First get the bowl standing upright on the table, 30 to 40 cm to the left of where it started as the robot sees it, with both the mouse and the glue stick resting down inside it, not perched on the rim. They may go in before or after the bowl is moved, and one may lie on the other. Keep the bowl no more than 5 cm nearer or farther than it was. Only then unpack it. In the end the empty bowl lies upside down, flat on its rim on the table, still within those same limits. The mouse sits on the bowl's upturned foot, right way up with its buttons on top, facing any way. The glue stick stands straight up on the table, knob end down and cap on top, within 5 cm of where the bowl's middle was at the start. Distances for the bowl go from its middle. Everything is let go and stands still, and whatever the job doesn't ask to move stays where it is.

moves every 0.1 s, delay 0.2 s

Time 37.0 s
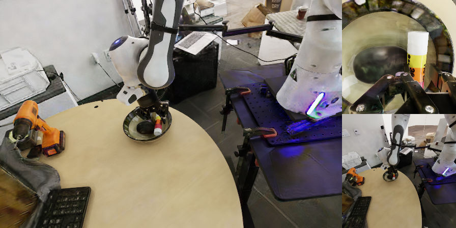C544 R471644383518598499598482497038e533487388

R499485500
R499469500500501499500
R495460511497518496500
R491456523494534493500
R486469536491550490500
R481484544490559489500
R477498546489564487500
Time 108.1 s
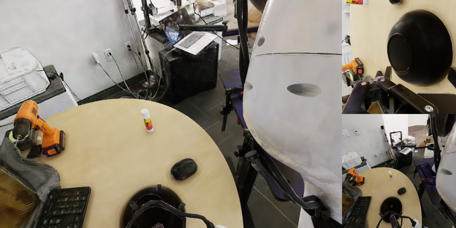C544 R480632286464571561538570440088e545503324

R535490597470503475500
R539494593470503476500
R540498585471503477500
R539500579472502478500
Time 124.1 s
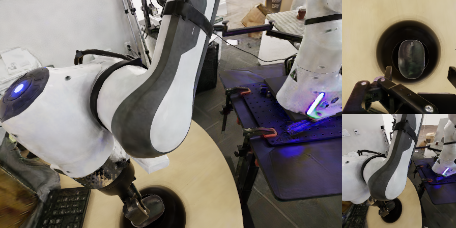C544 R468617297513599507547500412087e535485359

R498501500
R498501500
R498501500
R498501500
R498501500
R498501500
R498501500
R498501499
R498501499
R498501499
R499501498
R499501498
R499501498
R499501498
R499501498
R499501498
R499501498
R499501498
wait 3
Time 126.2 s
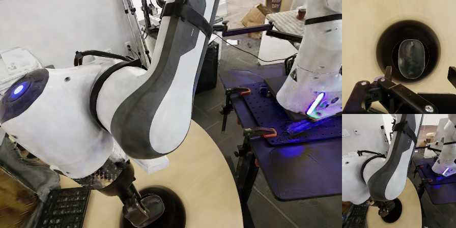C544 R468617297513599507547500411087e535485359

done
